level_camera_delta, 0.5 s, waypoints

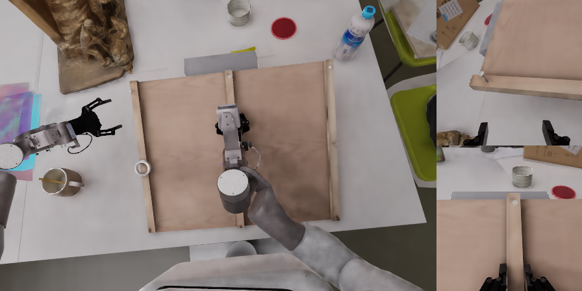R -30 713 282, -5 45 89, 100 0 6, 20. L -372 697 283, 73 46 50, 26 50 -83, 69. Camera 851, -9 96 25, 100 9 0

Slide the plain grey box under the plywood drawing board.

R500502503499500500523 L500500500500500500501
